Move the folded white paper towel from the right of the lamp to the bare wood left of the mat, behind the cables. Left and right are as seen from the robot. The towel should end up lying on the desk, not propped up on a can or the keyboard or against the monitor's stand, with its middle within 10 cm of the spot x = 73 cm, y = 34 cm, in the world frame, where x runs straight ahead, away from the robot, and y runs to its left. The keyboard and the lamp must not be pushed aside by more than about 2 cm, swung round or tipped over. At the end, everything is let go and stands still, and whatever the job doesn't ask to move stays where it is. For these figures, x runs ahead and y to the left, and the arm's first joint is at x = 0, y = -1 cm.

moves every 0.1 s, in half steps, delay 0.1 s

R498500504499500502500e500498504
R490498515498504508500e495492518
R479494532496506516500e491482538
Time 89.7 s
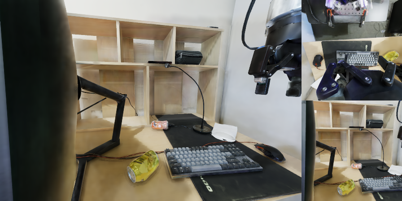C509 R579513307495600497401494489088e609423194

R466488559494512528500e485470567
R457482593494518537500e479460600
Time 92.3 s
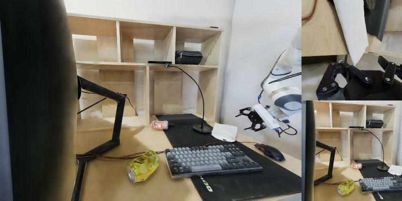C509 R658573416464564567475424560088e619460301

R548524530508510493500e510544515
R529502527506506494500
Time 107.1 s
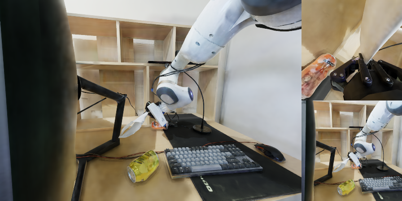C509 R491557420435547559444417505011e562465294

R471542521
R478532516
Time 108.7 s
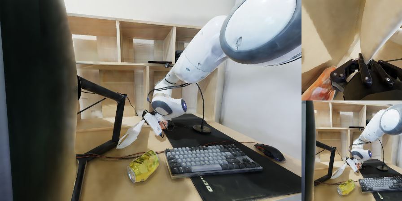C509 R486571424435548559444417505011e559481298

R495502497
R496502498
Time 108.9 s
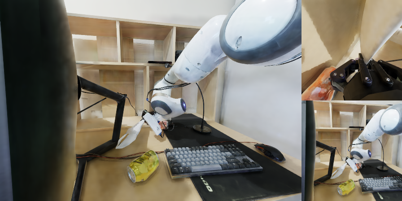C509 R485570423436548559443418505011e558481297

hold
hold
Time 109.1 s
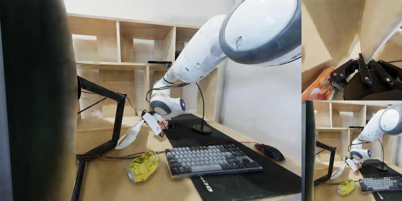C509 R485571423436549559442418504011e558481297

hold
R503506499491508509514
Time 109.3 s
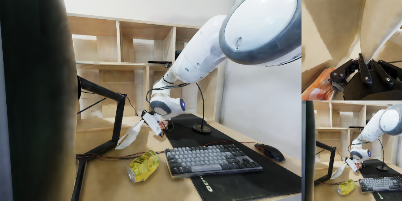C509 R485571423436549559442419504011e558481297

R504514500483514516511
R504518497477518522520
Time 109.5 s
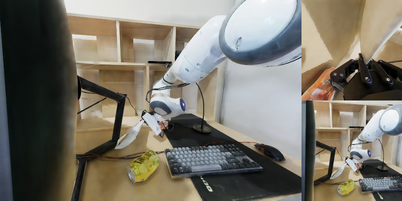C509 R485571423436549559443418507015e558481297

R503522499474520527512
R503522499473522529518
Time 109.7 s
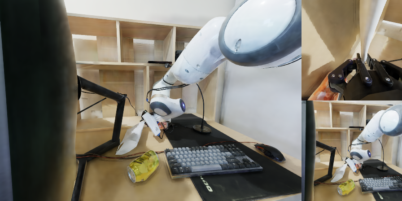C509 R485573423436550559448416514026e558482298

R504520502472524531511
R505518503472524531518
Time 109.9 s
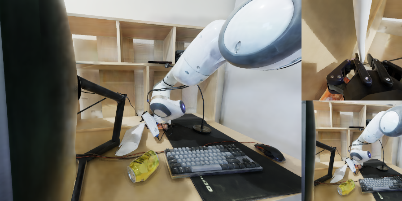C509 R485575422436550559454414523035e559483298

R504518502471524532510
R510510494481518524509
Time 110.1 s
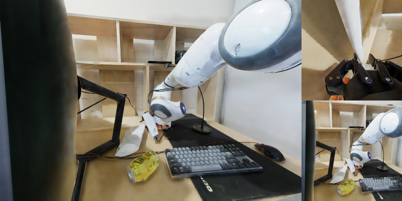C509 R486577422436550559461413531045e559484299

R518504487487512516500
R527496478494508511500
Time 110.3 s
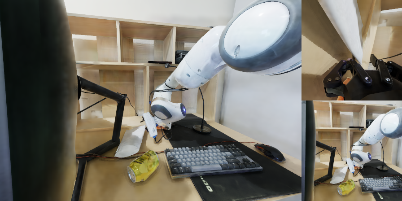C509 R487578422436550559467413537050e560485299

R534492466496504507500
R537484456
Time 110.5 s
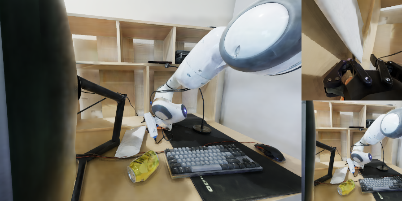C509 R488580422437550559469414539050e561484300

R535474451
R533454447502498505500
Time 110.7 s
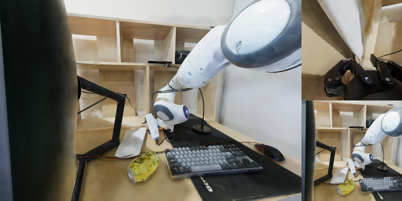C509 R491581420438550560469414540050e562482300

R532440444502498505500
R533416438502498505500
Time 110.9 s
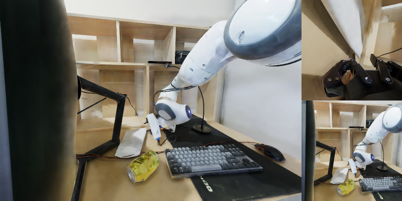C509 R493580419438550560469414541050e563478299

R532396431502498505500
R535376412502496505500
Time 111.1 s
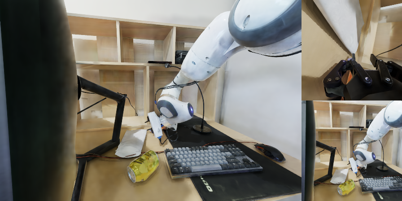C509 R495576417438551560469414541050e564473298

R539364396502496505500
R532392406502496505500
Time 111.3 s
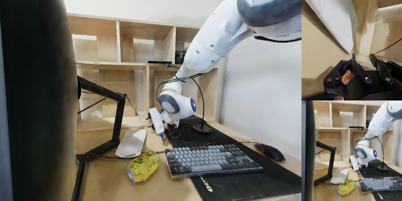C509 R497569414438551560469414541050e566465296

R525426423502498505500
R517460443502498505500
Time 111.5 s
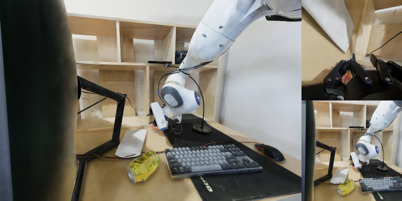C509 R499561409438551560469414541050e568457293

R511482458502498505500
R508490468503498506500
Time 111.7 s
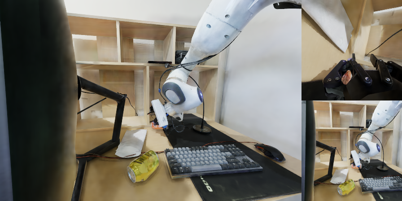C509 R500559407438551559469414541050e569453291

R506488476503498506500
R509486480
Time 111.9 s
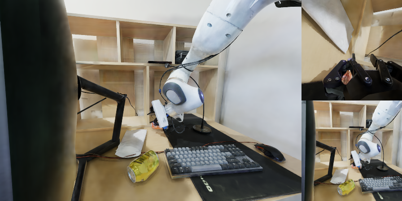C509 R499559405437550559470414541050e569452291

R508490484
R507496488
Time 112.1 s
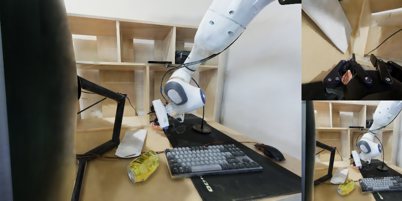C509 R500558404436548560471413540050e570451290

R502502492
R498506495
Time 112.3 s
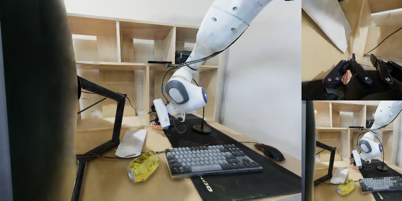C509 R501557403436548560472413540050e571449290

R497508501
R498506504
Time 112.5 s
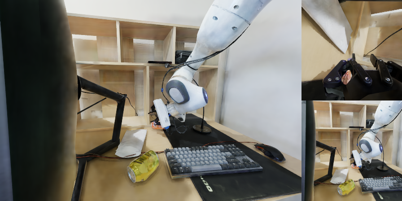C509 R501557403436548559471413540050e571449289

R497504505
R499504506
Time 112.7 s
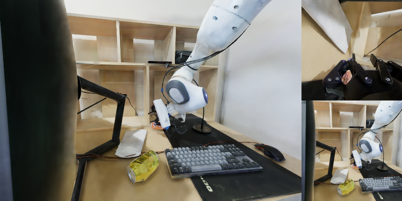C509 R501557402436548559471413540050e571449290

R499504506
R499504506
R499504506
R499504506
R499504506
R499504506
R497504505
R498502504
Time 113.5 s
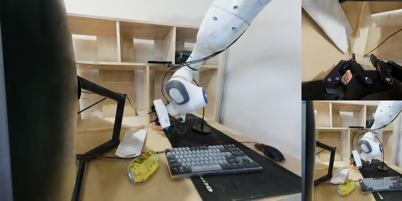C509 R501557403436548559471413540050e571449290

hold
hold
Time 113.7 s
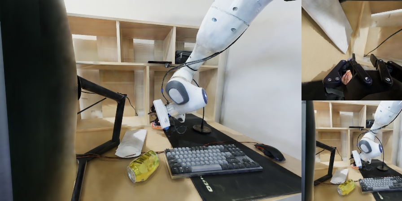C509 R500557403436548559471413540050e571450290

hold
hold
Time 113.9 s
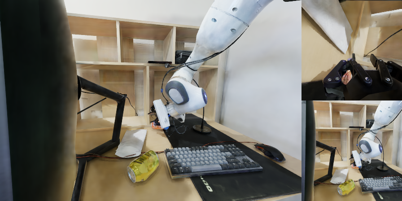C509 R500557403436548559471413540050e571450290

hold
hold
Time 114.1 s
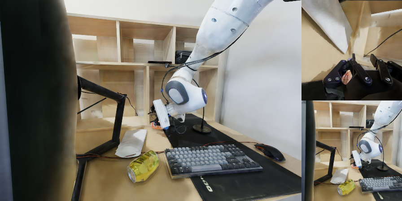C509 R500557403436548559471413540050e571450290

hold
hold
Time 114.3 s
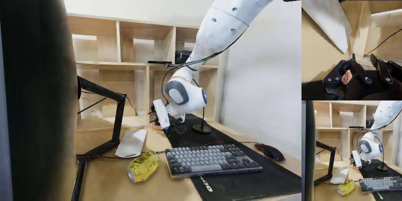C509 R500557403436548559471413540050e571450290

hold
hold
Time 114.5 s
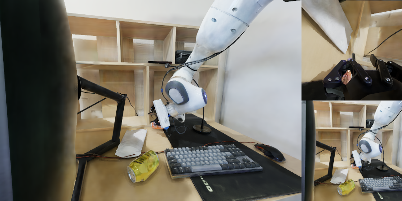C509 R500557403436548559471413540050e571450290

hold
hold
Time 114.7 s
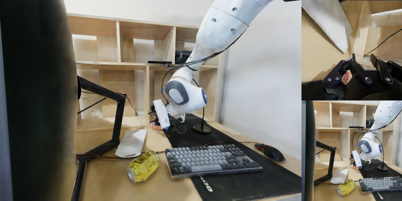C509 R500557403436548559471413540050e571450290

hold
hold
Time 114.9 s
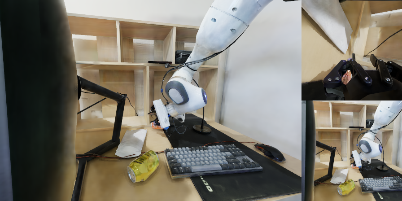C509 R500557403436548559471413539050e571450290

done
